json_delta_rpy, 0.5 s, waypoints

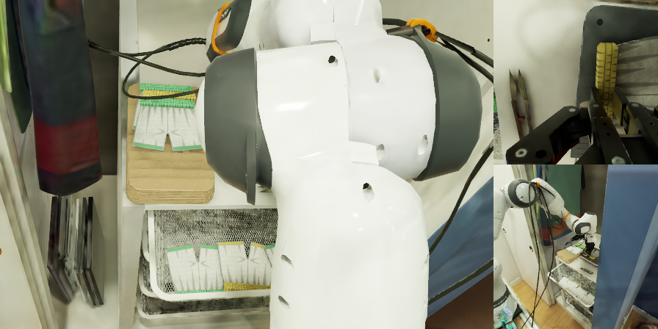R 640 -78 66, -1 0 -100, 100 9 -1, 17. Camera -10 184 885, 55 -22 -81, -9 -98 20

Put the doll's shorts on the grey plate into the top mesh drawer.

{"arm": {"position": {"x": -53.9, "y": 14.4, "z": 109.2}, "rotation": {"roll": 0.1, "pitch": -0.1, "yaw": -0.4}, "grip": 0.00}}
